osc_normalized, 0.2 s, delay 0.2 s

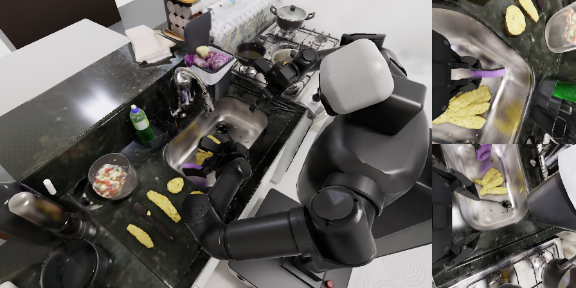R 385 -282 62, 33 -9 -94, -27 -96 0, 92. L 460 80 -67, 57 19 -80, 37 -93 4, 16. Camera 125 451 822, 33 -48 -81, -83 -56 -1

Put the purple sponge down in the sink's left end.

[0.000, 0.000, 0.000, 0.000, 0.000, 0.000, -1.00, 0.009, 0.008, -0.064, -0.013, -0.008, -0.002, 1.00]
